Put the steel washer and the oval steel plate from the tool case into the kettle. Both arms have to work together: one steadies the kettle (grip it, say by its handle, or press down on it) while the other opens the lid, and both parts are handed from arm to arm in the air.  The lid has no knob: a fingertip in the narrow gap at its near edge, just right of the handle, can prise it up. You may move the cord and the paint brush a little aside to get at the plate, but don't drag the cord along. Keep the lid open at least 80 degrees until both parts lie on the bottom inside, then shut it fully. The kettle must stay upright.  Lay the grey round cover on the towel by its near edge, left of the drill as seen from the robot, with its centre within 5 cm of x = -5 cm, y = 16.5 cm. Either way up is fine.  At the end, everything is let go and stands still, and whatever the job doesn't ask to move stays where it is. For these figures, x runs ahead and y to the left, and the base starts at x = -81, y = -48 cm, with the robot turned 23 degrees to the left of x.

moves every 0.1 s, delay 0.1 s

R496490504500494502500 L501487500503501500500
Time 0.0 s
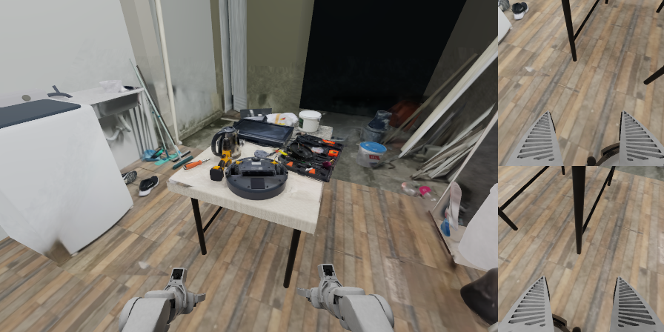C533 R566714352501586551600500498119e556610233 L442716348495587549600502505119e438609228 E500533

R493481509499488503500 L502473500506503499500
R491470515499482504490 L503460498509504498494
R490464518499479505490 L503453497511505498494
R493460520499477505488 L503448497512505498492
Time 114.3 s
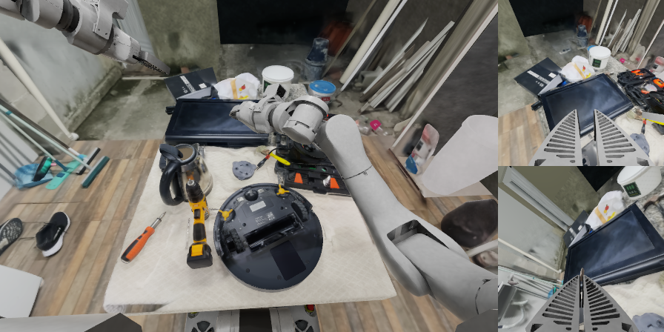C548 R486601401447550569572569504003e572593279 L436567411534568565589499455027e384507277 E500550

R477485476492487490497
R473485470492487489497
R491483481494492487497e566414567
R496474490496494487497
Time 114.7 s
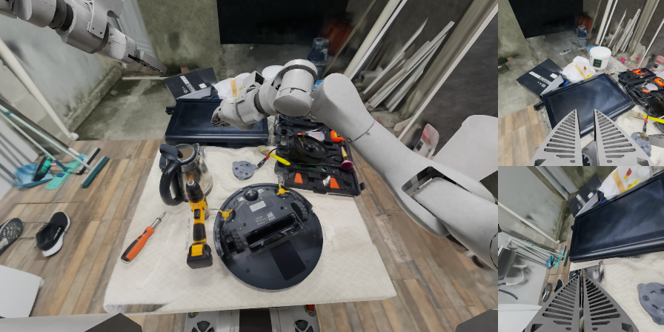C548 R473601383444567548580560510003e582575298 L436567411534568565589499455027e383506276 E500550

R489467488496492488497
R481471481495490489497e494419543
R478474481495490489497 Le500505501
R475477480494490489497 Le500505501
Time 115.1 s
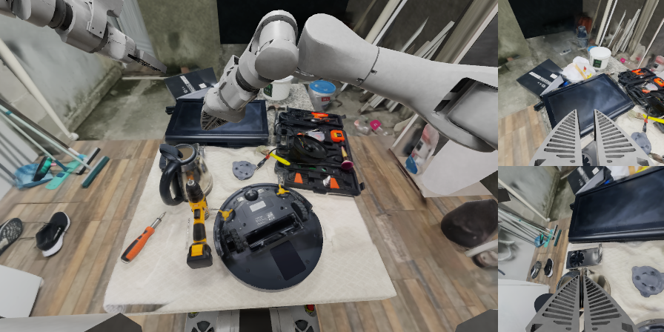C548 R466594374450580533587548515003e585546316 L436564412534566567589500455027e383507276 E500550

R475488478493489489497e463444521 L501510498
R477493481493489490497 L501503500
R481497488494490491497 L501496502
R485504490494491492497e461473505 L501497502
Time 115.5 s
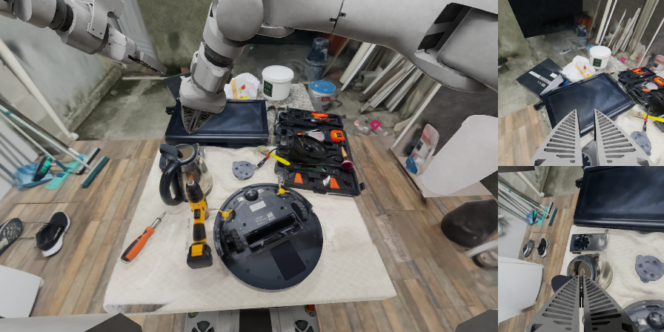C548 R458592366458589517590538522003e572528322 L436566411534568565589499455027e383507276 E500550

R492503494497495495497e478482502
R496497499
hold
hold
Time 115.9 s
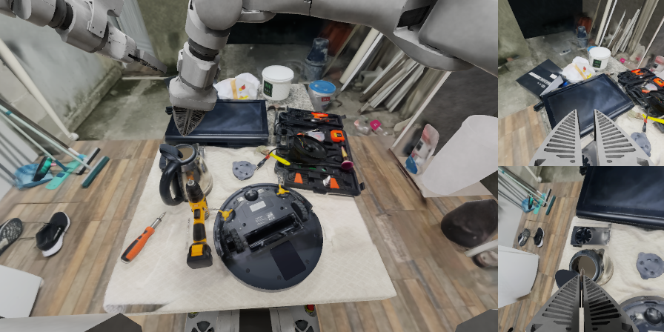C548 R456592365461591514590534525003e564523323 L437566411534568565589499455027e383508276 E500550

hold
R498508500
R496514501
R493522502
R491526503e492503500
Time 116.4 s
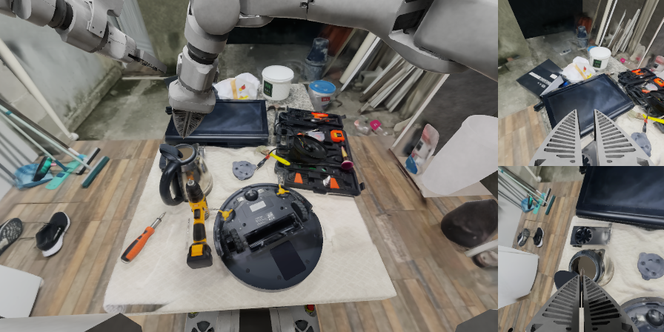C548 R454596365462591514591534525003e563525323 L436566411534568565589499455027e383508276 E500550

R490529502e491504500
R489524505
R489525505
R490527503
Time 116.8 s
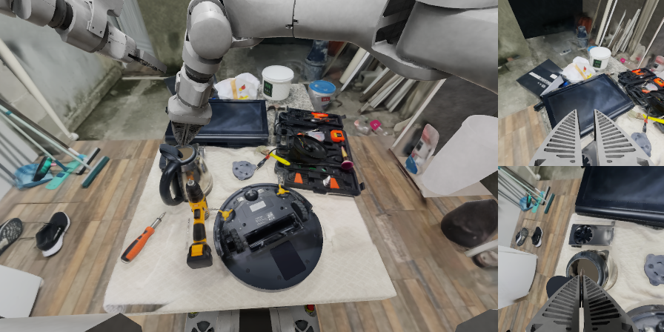C548 R450607367462591514591534525003e559528323 L436566411534568565589499455027e383508276 E500550

R490526502
R491525502
R491523501
R492522501
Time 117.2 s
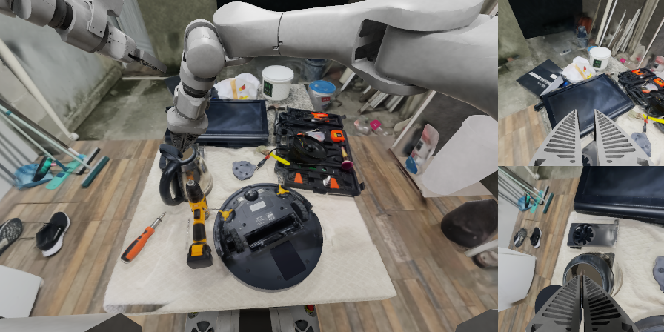C548 R447615368462591514591534525003e554532322 L436566411534568565589499455027e383508276 E500550

R493519500
R495517500
R497511499500499500514
R500506499
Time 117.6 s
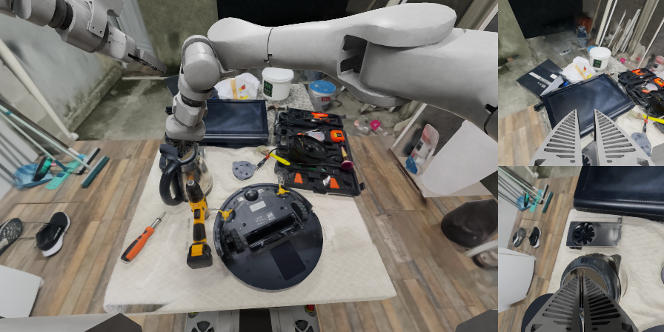C548 R444620369461591514590534525004e551535321 L436566411534568565589499455027e383508276 E500550

R501503499
R501503498500500500492
R501503499500500500491
R501503501
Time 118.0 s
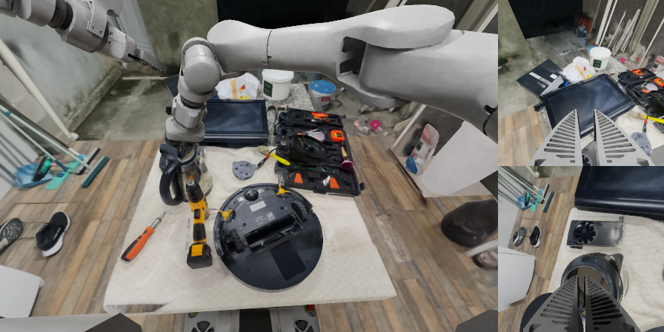C548 R444621368461591514590535526001e551535321 L436566411534568565589499455027e383508276 E500550

R500500500500500500505
R500500500
hold
hold
R500500500500500500513
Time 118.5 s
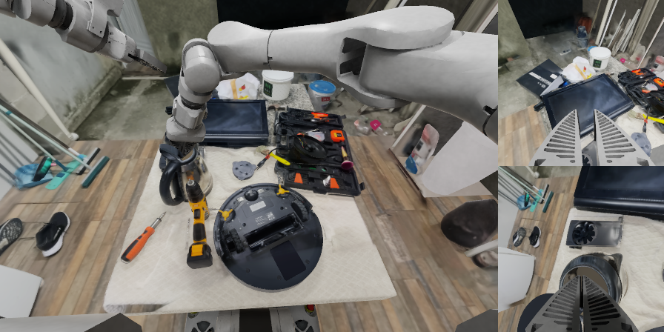C548 R444621368461591514590534525002e551536321 L436566411534568565589499455027e383508276 E500550

R500500500500500500513
R500500500500500500508
hold
hold
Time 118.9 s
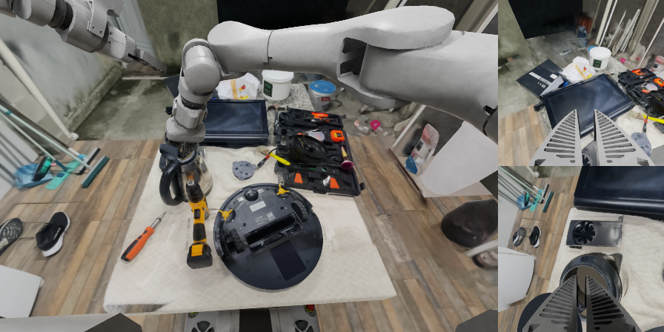C548 R444621368461591514590535525014e551535321 L436566411534568565589499455027e383508276 E500550

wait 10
R503493499
R506486498
R508475497
R511468497
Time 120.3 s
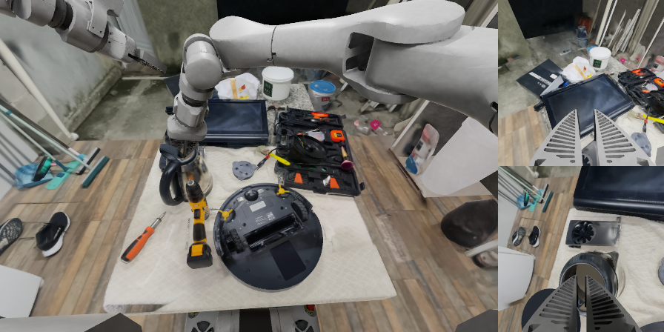C548 R447617367462591514591534526014e554533322 L436566411534568565589499455027e383508276 E500550

R513464497
R513464497
R509464490501502502496
R505465484502504504500
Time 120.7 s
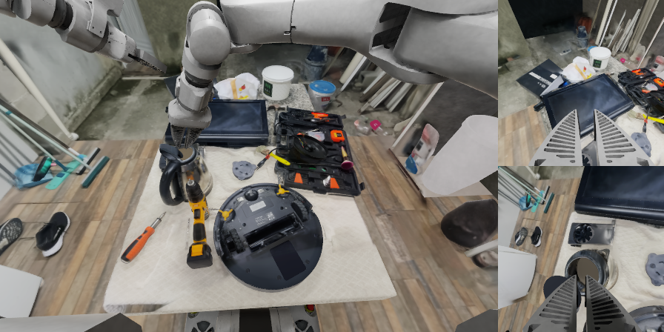C548 R451603364461591514591534525013e562526323 L436566411534568565589499455027e383508276 E500550

R501468477503506506492
R498471473504507506495
R490486472503505505495
R482499473502503503500e497495501
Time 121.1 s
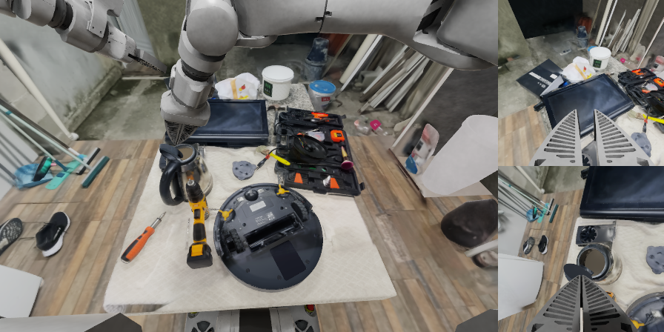C548 R450593354456587522590540519000e570523323 L436566411534568565589499455027e383508276 E500550

R480515482e488500501
R480524488
R487523501
R493521509
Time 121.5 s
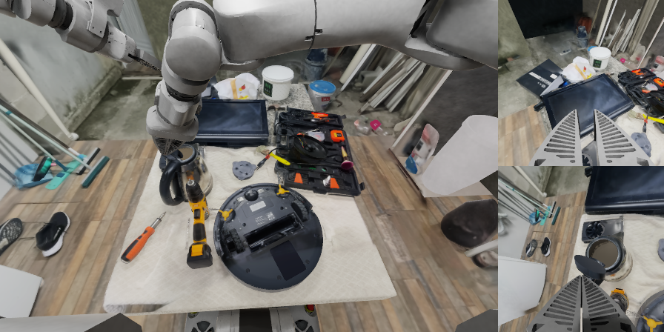C548 R444599351456586524589541519000e567523323 L436566411534568565589499455027e383508276 E500550

R501512518
R507505521
R509503525
R511505526
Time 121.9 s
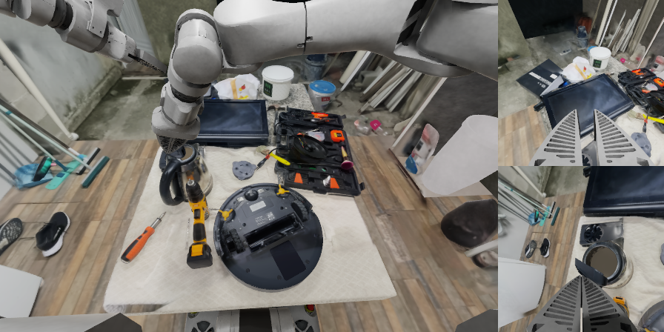C548 R445602359455586523589541519000e567525323 L436566411534568565589499455027e383508276 E500550

R510509523
R508513519
R507515514
R506516511
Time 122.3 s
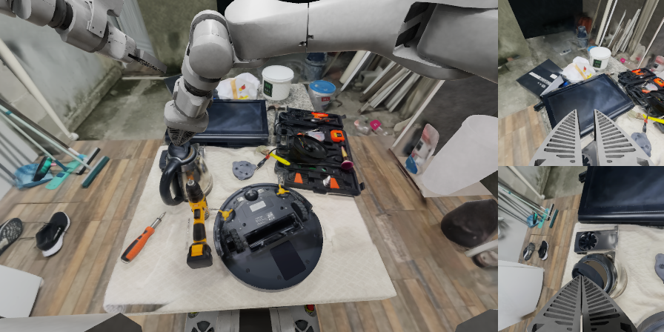C548 R448605367456586524589541519000e567527323 L436566411534568565589499455027e383508276 E500550

R504517508
R503517506
R501516502
R501515501
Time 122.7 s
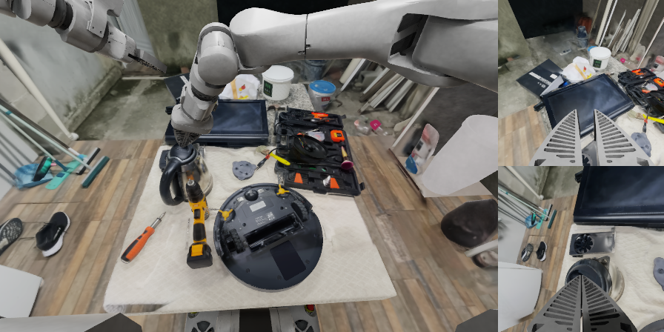C548 R449610370456586524589541518000e567529323 L436566411534568565589499455027e383508276 E500550

R501512499
R500510499
R500507499
R500505498
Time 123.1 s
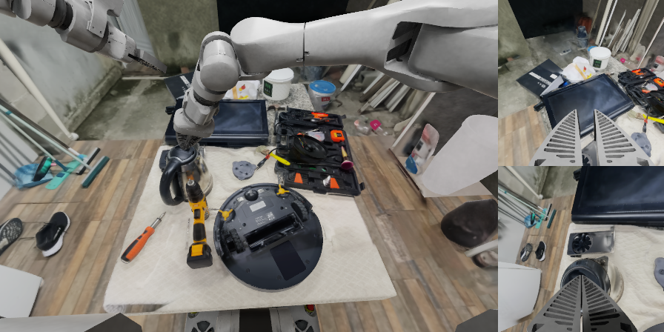C548 R450613371456586524589541518000e567531322 L436566411534568565589499455027e383508276 E500550

R500503498
R500503498
R500503498
R500503498
R500503498
R500502500
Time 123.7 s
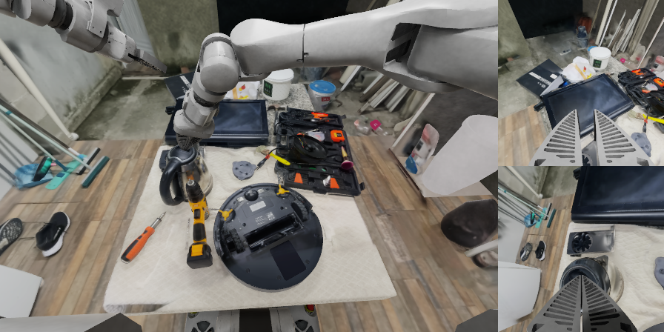C548 R450613370456587523589541519000e567531322 L436566411534568565589499455027e383508276 E500550

hold
hold
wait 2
R501493499
R502484499
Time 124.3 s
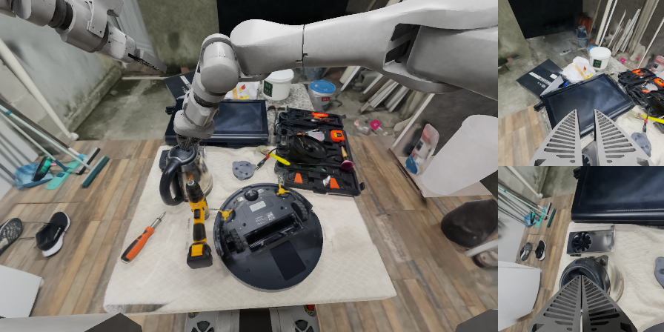C548 R450613370456587523589540519000e568530323 L436566411534568565589499455027e383508276 E500550

R509476500500499499500
R515472503502499498500
R528475508504498496514
R537478511505496494508
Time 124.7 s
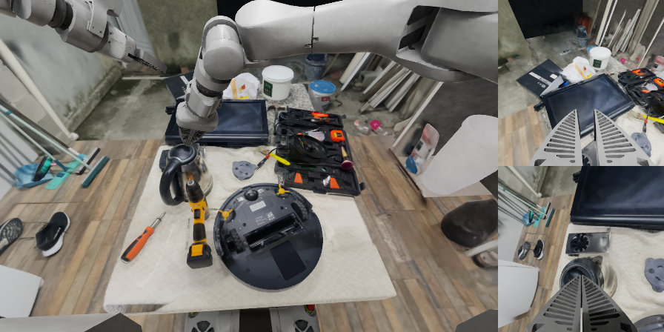C548 R456605370459588524590537522001e572525322 L436566411534568565589499455027e383508276 E500550

R550483517507495490511
R559489521509495488500
R562490522510494488510
R563490521510494488507
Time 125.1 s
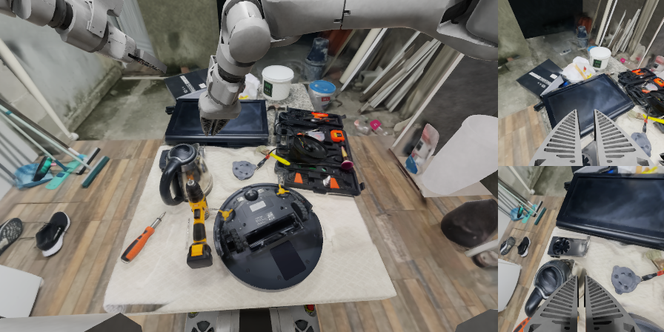C548 R478601377470590531593520532014e581518321 L436566411534568565589499455027e383508276 E500550

R562493520508495489511
R562496519506497491508e529479488
R561503518504499496507e534485485
R558503519
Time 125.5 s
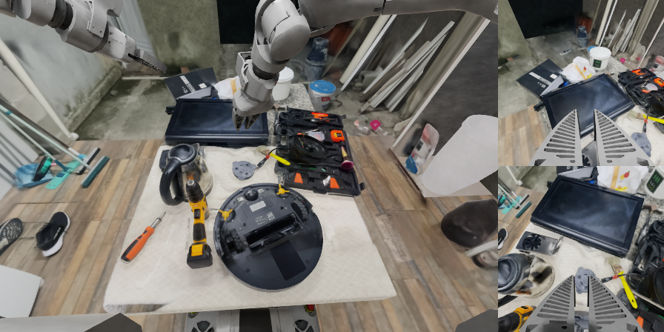C548 R502602384479590538592505538024e593513316 L436566411534568565589499455027e383508276 E500550

R559511516499502502505
R560517513497503504500
R562521514497504505506
R563523513497505506500
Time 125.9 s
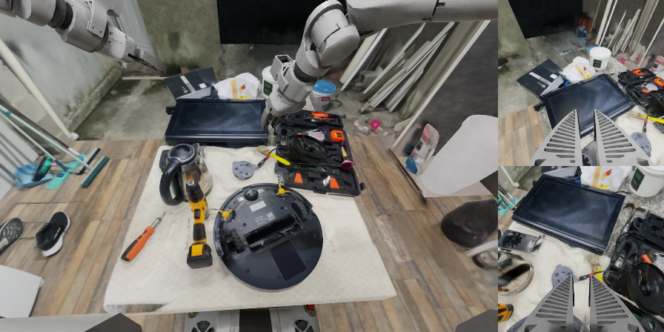C548 R525608390476590537593510537030e606516309 L436566411534568565589499455027e383508276 E500550

R562523513496505506505e527524479
R562523513496505506500e521524482
R561524512496505505505
R561523512496505505500
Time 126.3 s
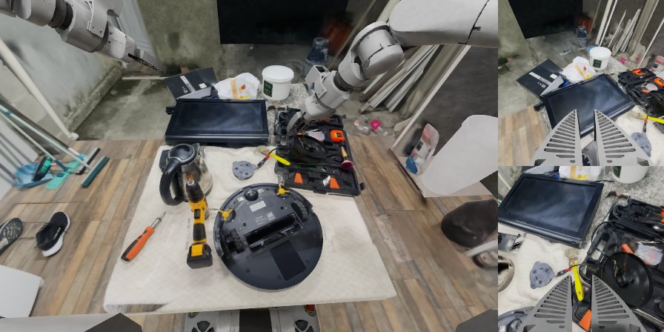C548 R549617395471590534593518531035e615523302 L436566411534568565589499455027e383508276 E500550

R557520513497504505505
R556521511497504505500
R548519509497504504500
R541516508497503504500e497515502
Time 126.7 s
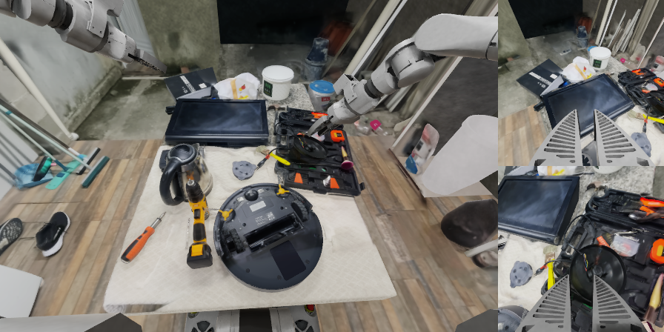C548 R570624400467589532593526526039e617528299 L436566411534568565589499455027e383508276 E500550

R521509505499502502500e498511502
R506506500
hold
R498497502
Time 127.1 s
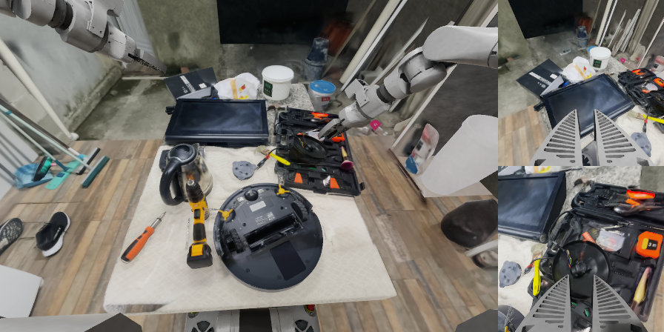C548 R576627400466589531593527524039e616531299 L436566411534568565589499455027e383508276 E500550

R498497503
R498497503
R498497503
R498498503
R499499502
hold
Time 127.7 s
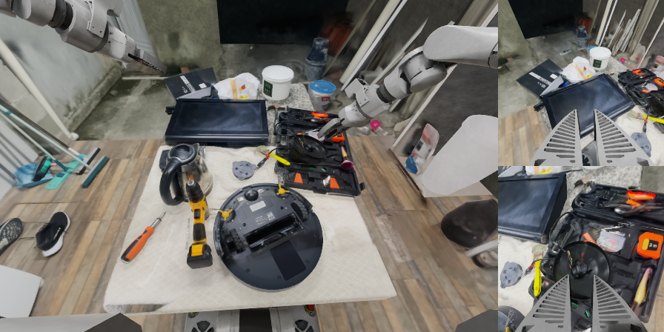C548 R575627401466589531593527524039e616531299 L436566411534568565589499455027e383508276 E500550

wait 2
R498505502
R497510504500500501500
R494518507501500502500
R493524509
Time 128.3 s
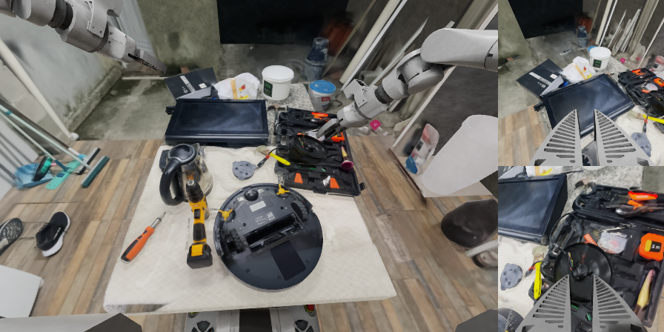C548 R574629403464587533593529524039e615533300 L436566411534568565589499455027e383508276 E500550

R493527508501499501500
R493526508502499501500
R495523506
R496519503
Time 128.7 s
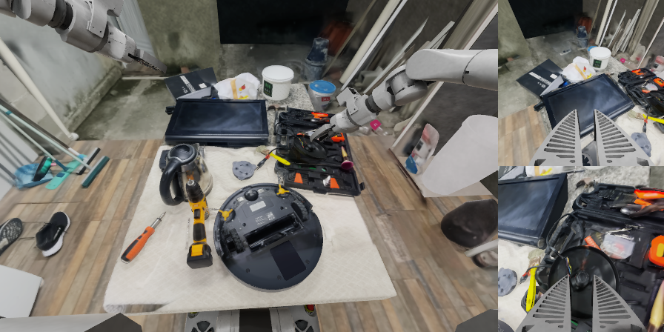C548 R571638406462586535592530525039e613537302 L436566411534568565589499455027e383508276 E500550

R496516503
R496515503
R497513502
R498511501
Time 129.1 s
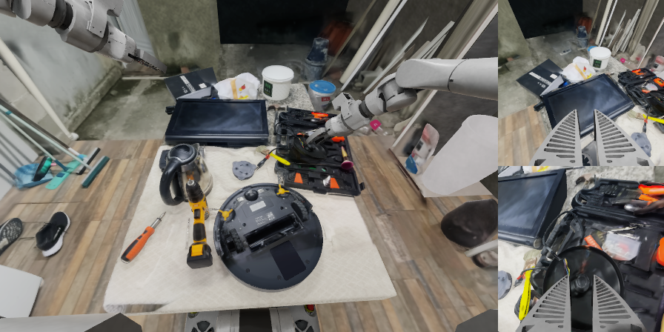C548 R569642408462586535592530525039e610540303 L436566411534568565589499455027e383508276 E500550

R500507500499500499471
R501504499499500499471
R502503498500500500486
R502503498500500500489
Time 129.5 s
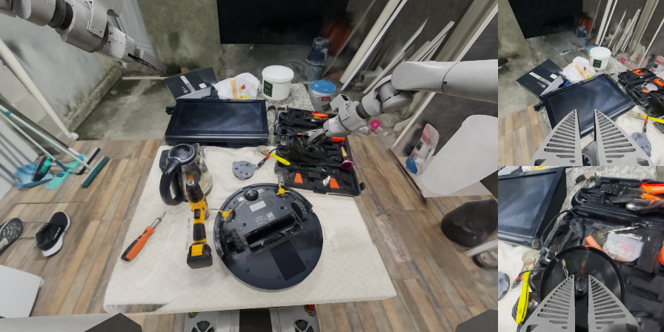C548 R568643408462586535592530525021e609540304 L436566411534568565589499455027e383508276 E500550

R502503498499500499489
R501503498499500499490
R501503498
R501503498
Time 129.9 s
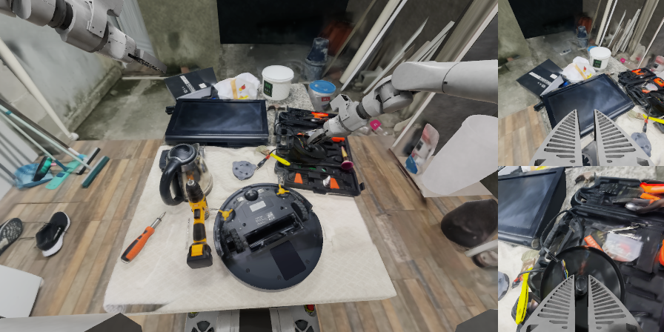C548 R569643409463586535592530525021e609540304 L436566411534568565589499455027e383508276 E500550

R501503498
R501502498
R501502498
R501502498
R501502498
R501502498
R501502498
R501502498
R501502498
R501502498
R501502498
R500500498
R499497498
R497493497
R495490496500501501490
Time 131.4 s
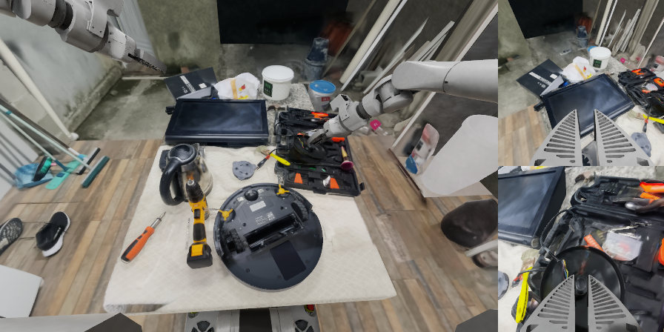C548 R569643407464587534592529525021e610540303 L436566411534568565589499455027e383508276 E500550

R492488497501503501490
R490488498502505501490
R487490497502505502490
R487491498503505502490
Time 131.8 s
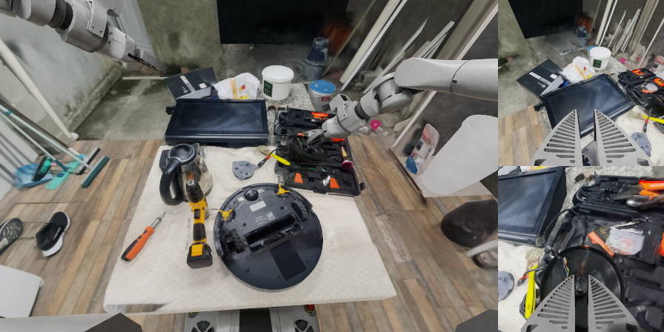C548 R565640404465586536593529520021e614539300 L436566411534568565589499455027e383508276 E500550

R487493497502504502490
R487496496502504502490
R490498499502503501490
R492499500502502501490
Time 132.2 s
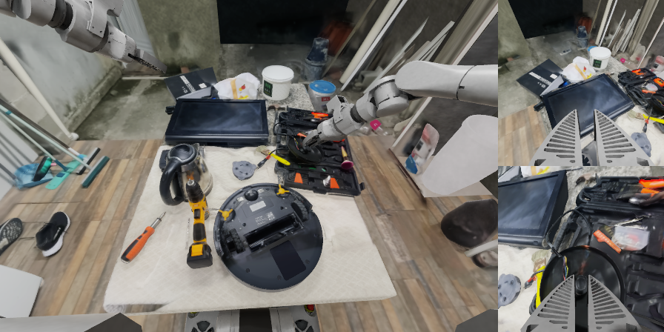C548 R561640401466586539594530516021e617539297 L436566411534568565589499455027e383508276 E500550

R495499503
R497500503
R498500503
R498500502
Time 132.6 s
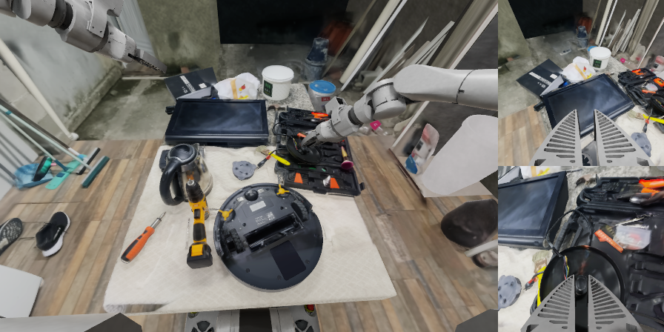C548 R560640402466585540594530516021e617539296 L436566411534568565589499455027e383508276 E500550

R498500502
R498499502
R498499502
R498499502
R498499502
R499499502
R499499502
R498499502
R499500501
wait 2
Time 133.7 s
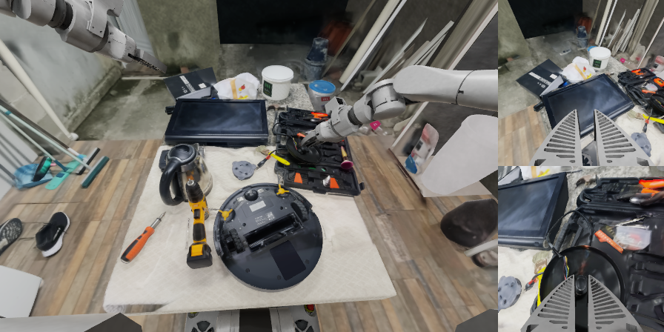C548 R560640402466585541594530516021e617540296 L436566411534568565589499455027e383508276 E500550

hold
R499501501
R499501501
R500503502
R500503502
R500504501
R500504500
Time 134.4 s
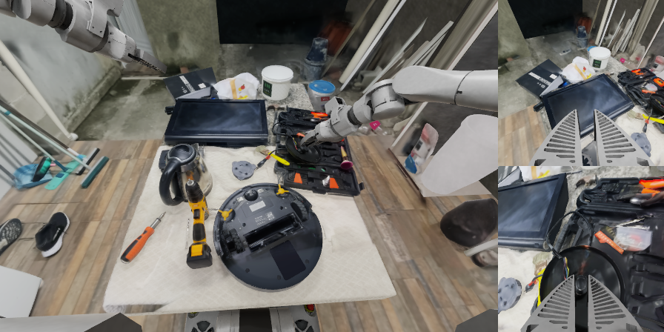C548 R560640403466584541594531515021e617540296 L436566411534568565589499455027e383508276 E500550

R500504500
R501504499
R501504498
R501504498
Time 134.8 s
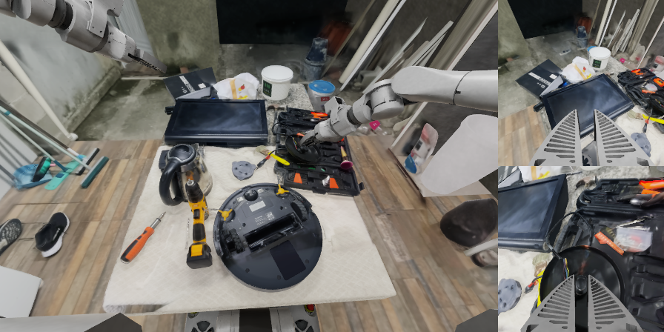C548 R559640404465584541594531515021e617540297 L436566411534568565589499455027e383508276 E500550

R501504498
R501504498
R501504498
R501504498
R501504498
R501504498
R501504498
R501503498
R501503498
R501503498
R501502499
R501501499499500499514
R501500499
R501500499499500500507
R502499501
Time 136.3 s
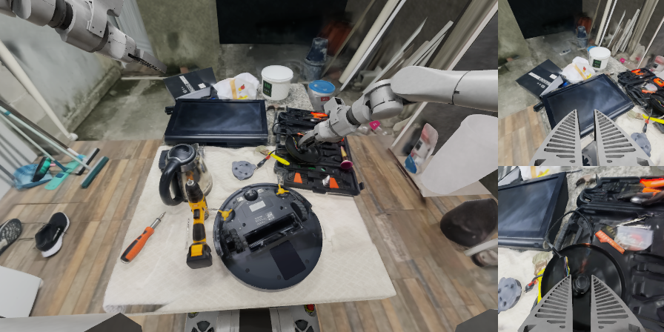C548 R559641403466585540594531515032e616540297 L436566411534568565589499455027e383508276 E500550

hold
hold
hold
hold
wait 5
